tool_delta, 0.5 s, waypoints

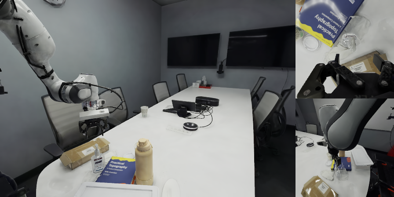R -300 411 717, 0 100 1, -91 0 -41, 79. Camera 638, 0 26 97, 100 1 0

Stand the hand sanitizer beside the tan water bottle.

R503500593499501503492
